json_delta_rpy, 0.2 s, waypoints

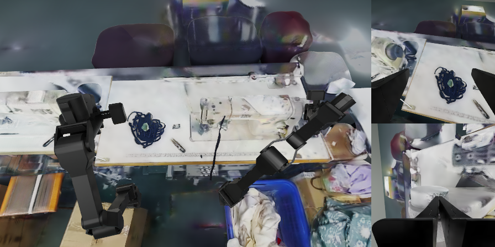R 346 -587 197, 65 -22 -73, -75 0 -66, 0. L 244 254 405, 79 15 -59, 19 -98 0, 86. Camera -118 -40 973, 47 1 -88, -2 -100 -2

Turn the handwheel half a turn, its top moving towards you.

{"right": {"position": {"x": -3.5, "y": 0.3, "z": -13.3}, "rotation": {"roll": 0.1, "pitch": 0.4, "yaw": -0.1}}, "left": {"position": {"x": 0.2, "y": -0.1, "z": -0.1}, "rotation": {"roll": -0.1, "pitch": 0.0, "yaw": 0.0}}}
